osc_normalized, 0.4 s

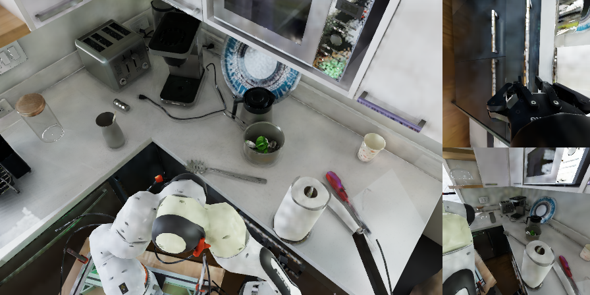R 208 -498 -53, 87 -12 -48, 45 -21 87, 42. Camera -168 -367 1176, 55 14 -82, 24 -97 0

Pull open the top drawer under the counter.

[-0.004, 0.002, -0.003, 0.000, 0.000, 0.000, 0.07]
